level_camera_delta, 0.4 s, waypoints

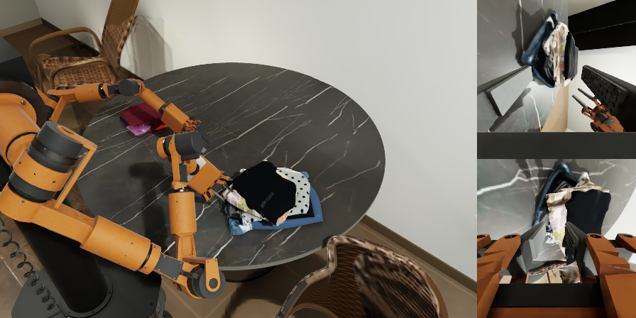R -44 888 808, 40 86 32, 69 -52 50, 31. L -108 888 1026, 76 46 -45, 34 -88 -32, 72. Camera 1053, 0 68 74, 100 0 0

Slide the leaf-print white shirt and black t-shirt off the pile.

R500500502499498499499 L508499498499499498500
